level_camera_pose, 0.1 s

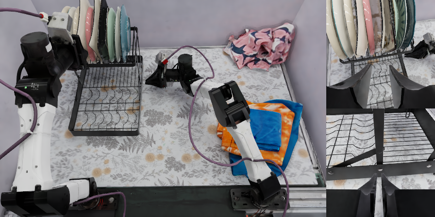R -91 887 680, -99 9 7, 7 1 100, 6. L -267 559 546, 17 29 94, 98 -1 -18, 29. Camera 964, -2 86 52, 100 2 0
R477722420401509507507501600006 L433640387517529594598499482029

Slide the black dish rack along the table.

R473724419401509507508502600006
